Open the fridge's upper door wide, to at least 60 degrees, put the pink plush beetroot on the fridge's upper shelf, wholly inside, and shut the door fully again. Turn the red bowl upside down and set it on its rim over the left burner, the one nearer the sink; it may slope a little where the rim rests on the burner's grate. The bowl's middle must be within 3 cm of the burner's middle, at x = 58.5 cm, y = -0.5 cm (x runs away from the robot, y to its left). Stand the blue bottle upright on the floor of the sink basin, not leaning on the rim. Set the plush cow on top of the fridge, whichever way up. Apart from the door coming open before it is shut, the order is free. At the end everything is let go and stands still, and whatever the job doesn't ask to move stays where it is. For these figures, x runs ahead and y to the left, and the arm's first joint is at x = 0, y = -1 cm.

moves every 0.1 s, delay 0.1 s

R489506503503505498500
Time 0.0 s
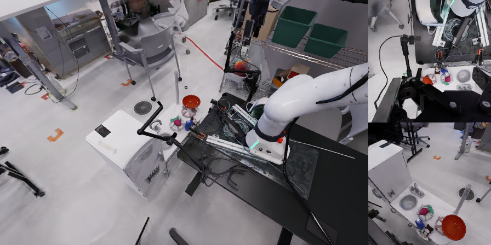C554 R568604439509599489440496420088e622544344

R477512505506509496500
R466519510509513494500
R461525512510515492500
R464525513509515492500
R468527517509515493500
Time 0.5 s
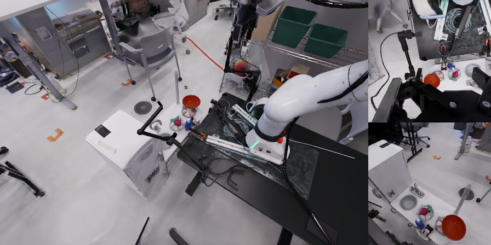C554 R558609441513599496431506428088e619543346

R470528520509516493500
R472529522510516493500
R473531523510516493500
R474533523511516493500
R475534523511516493500
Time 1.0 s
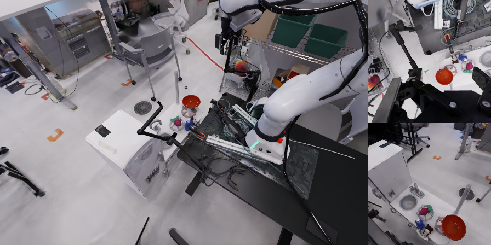C554 R545619446520598503420518443088e608539353

R477536523511516494500
R478537522511516495500
R480536521511515496500
R481538521511515496500
R482539520512516496500
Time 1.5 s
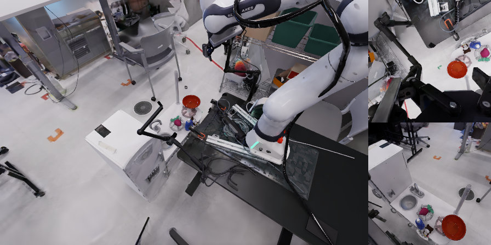C554 R536633453528595511412530462088e597536362

R484538519512515497500
R485540519512515498500
R485541519512515498500
R486542518512515498500
R487544518511514499500
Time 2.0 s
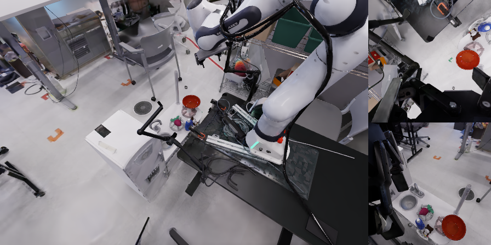C554 R530648458533592519408536484088e587536371

R487545518511514500500
R487545518511514500500
R490534515509511500500
R489534514508510501500
R489536514508510502500
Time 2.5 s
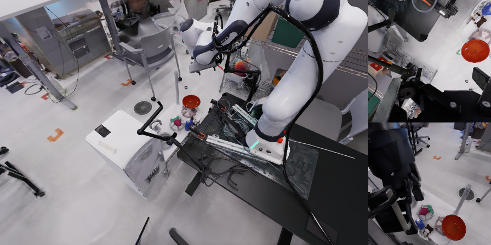C554 R526664462537589524407538504088e578539382

R488541515509510502500
R490534513507508501500
R490538511506508502500
R489540510507508503500
R489544510507508503500
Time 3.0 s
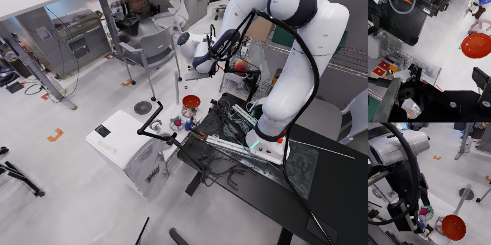C554 R523678464538588527408535517088e570543391

R491536508506507502500
R490538507505507503500
R489540506505507504500
R488544505505507505500
R490536504504505504500
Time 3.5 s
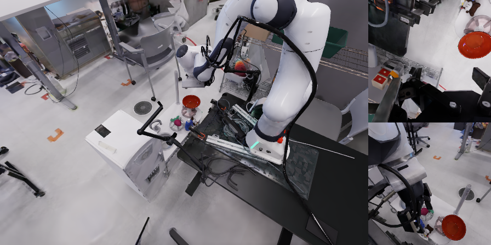C554 R521693465537588529408529528088e563549399

R489538503504506504500
R488539502504507505500
R486544500504507506500
R489536501503506505500
R488538499502507506500
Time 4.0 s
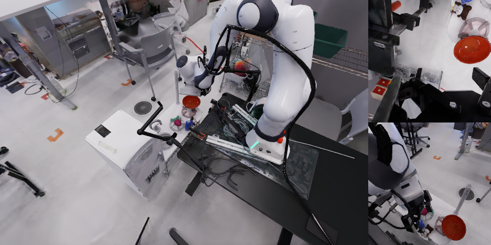C554 R518707463534590528409523536088e556556405

R487539498502508507500
R485543496502509508500
R488535498502507506500
R487537496501508507500
R485539494500510508500
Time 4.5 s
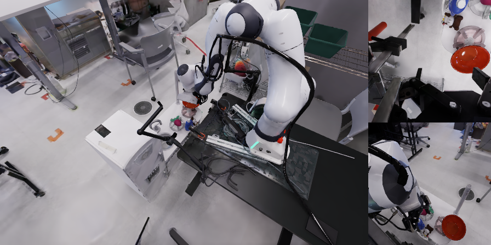C554 R514721460529593525412515545088e550565411

R484542491500512510500
R488533495500509507500
R487534492499510508500
R486533491498511509500
R486531490497512510500
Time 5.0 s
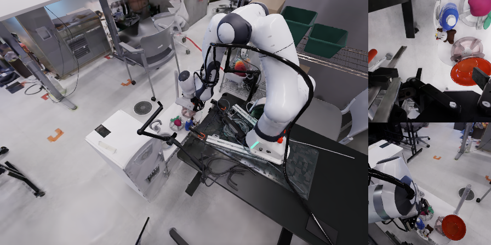C554 R510734455521596520417507556088e545573415

R487530490496512509500
R489526492496511509500
R490521494496510508500
R492518495497509507500
R493514496497508505500
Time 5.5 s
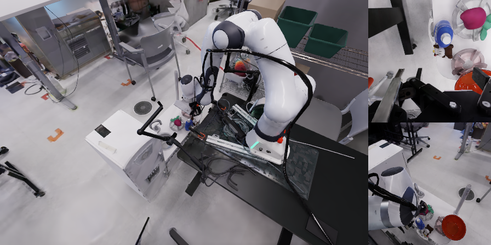C554 R506744450513598513424502565088e543580418

R493511496497507505500
R492510496497507505500
R492509496497507505500
R493509496497506505500
R494509496497506504500
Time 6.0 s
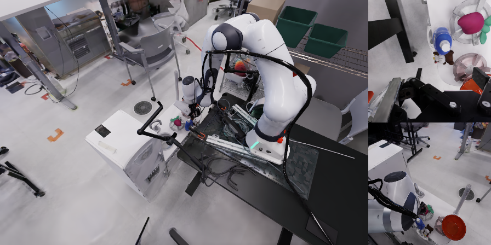C554 R505747449509599509429500570088e543583420

R495507497497505503500
R496505498498504502500
R496503500499502502500
R496501500
R497501500
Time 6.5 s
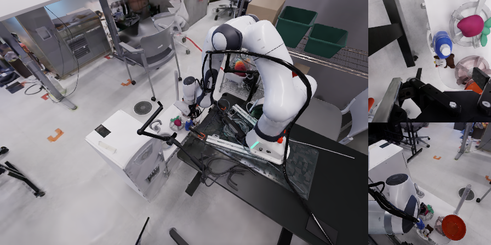C554 R504749448507600506431500572088e543585422

R497501500
R498501500
hold
hold
hold
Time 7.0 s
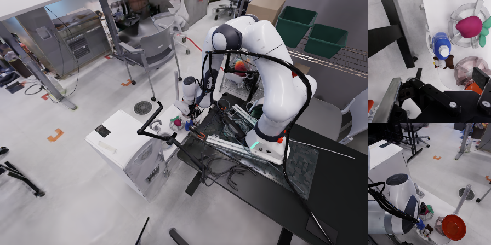C554 R504749448506600506432499573088e543586422

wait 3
R494512500496502499500
R487525500493503498500
R488539498490504498500
R492546497490504498500
R496541497492503498500
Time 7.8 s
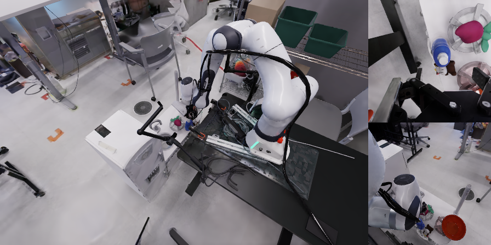C554 R500754447506600499436504577088e545591426

R499537497494500497500
R499531497495498497500
R499526498497498497500
R499521499497497497500
R502518500498497498500
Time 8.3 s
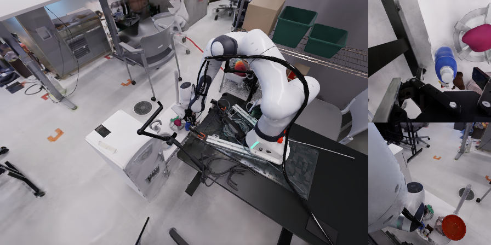C554 R499767445507599492439510578088e546603431

R503515501498497498500
R505512502498498498500
R505511502498498498500
R506510502498498498500
R506510502499497498500
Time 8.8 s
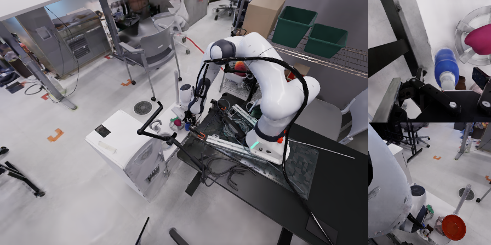C554 R499772445507599491439512578088e546608432

R505508501499497498500
R504505500499497498500
R504503500499497498500
R504501501499497498500
R504501500499497498500
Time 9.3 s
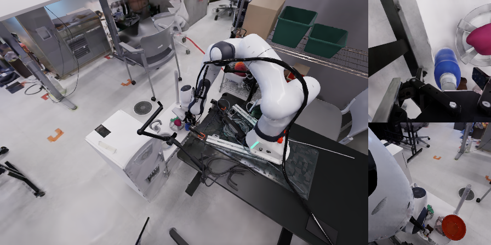C554 R500774445507599490439512578088e546611432

R504500500499497498500
R503500500
hold
hold
hold
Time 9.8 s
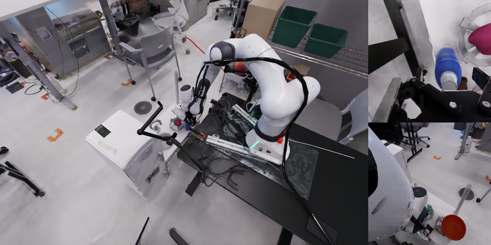C554 R501774446508599489437513577088e546611432

hold
hold
R500500500500501500460
R500500500500501500460
R500500500500500500460
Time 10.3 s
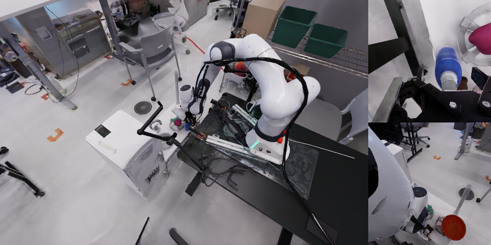C554 R501774446509599489437514576080e546611432

R500500500500500500460
R500500500500500500460
R500500500500500500460
R500500500500500500460
R500500500500500500460
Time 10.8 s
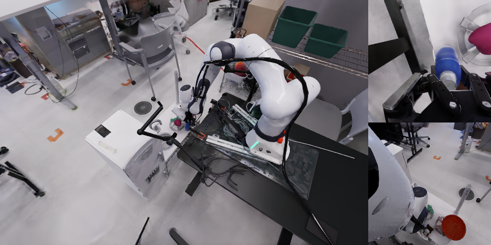C554 R501774446509599489437514577044e546611432

R500500500501500500460
R500500500501500500460
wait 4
R495489495502500500490
R490479490503500500490
R490464493507499499490
R494450498510498497490
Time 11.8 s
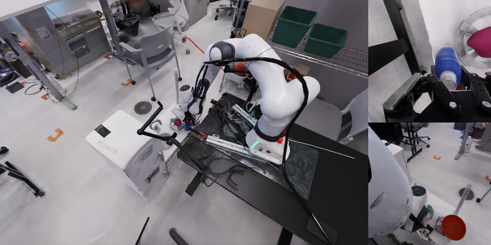C554 R499773444508599490437513576044e545609431

R490452490509497497490
R485458479507496498490
R485469474505497499490
R482479471503497500490
R478485472503497501490
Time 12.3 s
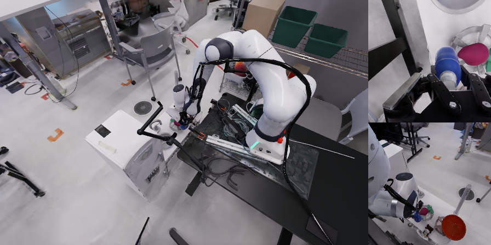C554 R491762438510600498433508574044e537599422

R477488476502497502490
R472490479502497502490
R466491482501497503490
R464493485501498503490
R459497485501498503490
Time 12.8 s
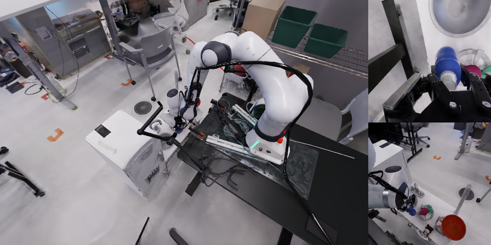C554 R480760428507600501428505569044e531598415

R458502484500497503490
R460506484500497502490
R463512483499497502490
R467516485499497502490
R471517487499497502490
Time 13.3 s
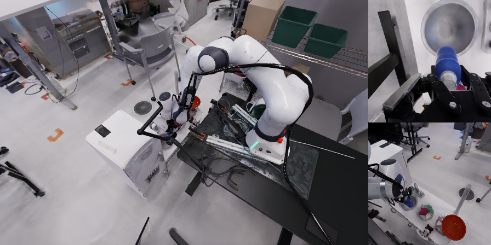C554 R466760421503600501425501566044e527601410

R475515490499497501490
R481511494
R485511496499497500490
R489511498
R491511498499498500490
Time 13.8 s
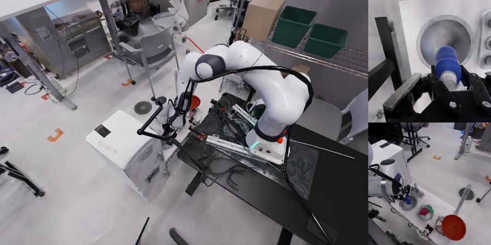C554 R459764417501600501423500563044e524607408

R492511498499498500490
R492510497
R492509497499498501490
R492509497
R493507498499498501490
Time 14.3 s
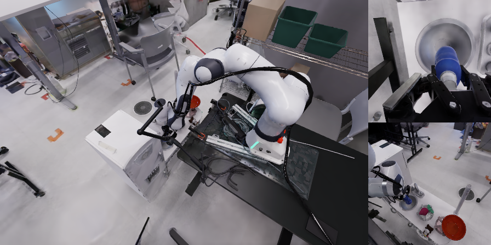C554 R457768415500600500421500562044e523611408

R493504499
R494502500
R495501500
R496500500
R496500500
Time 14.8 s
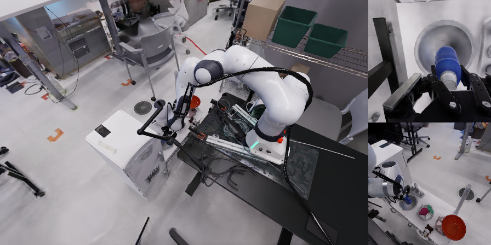C554 R456769415500600500421500561044e523613407

R497501500
R498501500
hold
hold
hold
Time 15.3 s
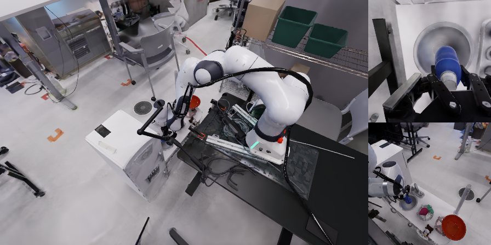C554 R455769415499600500420499560044e523614407

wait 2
R500511502499499500490
R500522502
R499533502499498500490
R498537501
R496531501499498500490
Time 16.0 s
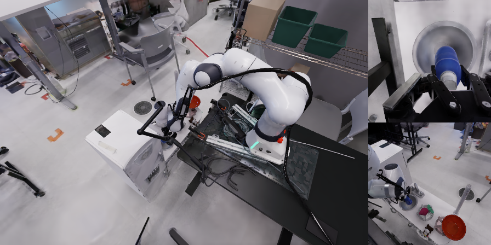C554 R455774415499600499420500559044e523618408

R494527501
R493522501500498500490
R493519501
R494517500
R495513500
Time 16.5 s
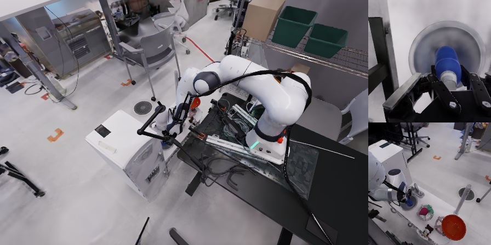C554 R454784415499600498418500558044e523629407

R496512500502499499490
R496511499
R496511499502498499490
R496511498502498499490
R497508499502498499490
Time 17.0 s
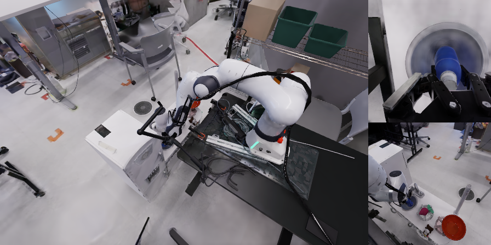C554 R453787415499600498418500557044e524633406

R498506500
R498503501
R499501501
hold
hold
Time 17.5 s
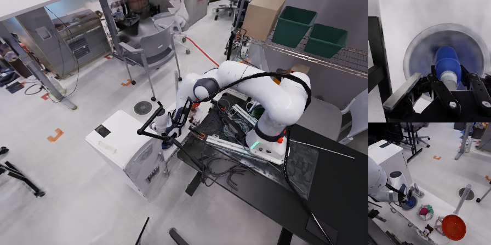C554 R453789414498600498417500556044e524635405

hold
hold
R501501502
R501501502
hold
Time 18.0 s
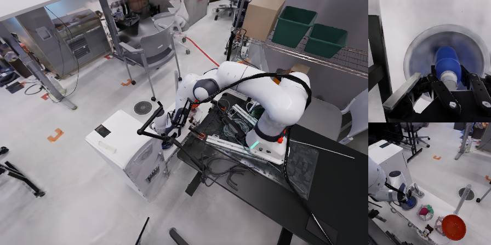C554 R453789414499600499417500556044e523635404

hold
hold
hold
hold
R500500500500501500525
R500500500500501500525
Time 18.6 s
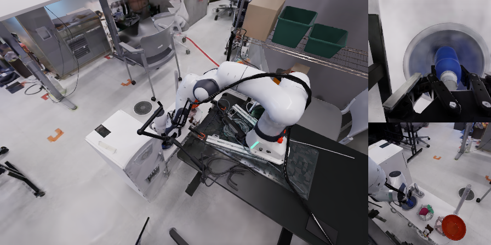C554 R453789415500600500417500556044e523635404

R500500500500501500525
R500500499500501500518
R500500499500501500509
hold
hold
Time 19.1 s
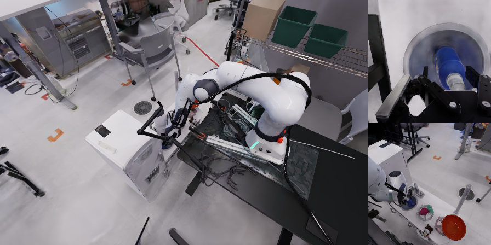C554 R453789415500600499417500556069e523635404

hold
hold
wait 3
R503485501499498500508
R506471502498497501508
R507453501498495502506
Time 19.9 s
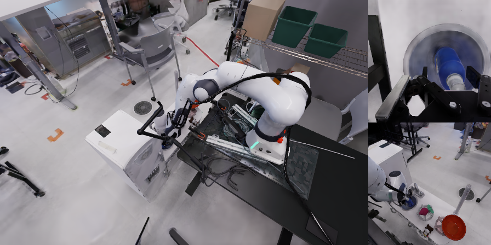C554 R452789414499600500417500556074e523634404

R509438501498492502500
R520433505499487499500
R532433509500482495500
R544443513500479493500
R552452516499477491500
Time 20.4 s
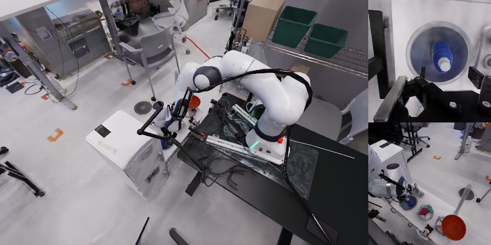C554 R453773418499600500412499548077e523619408

R544465511499481493500
R543471513497480494511
R543473514496477494511
R536477510496481496508
R537476514495479497500
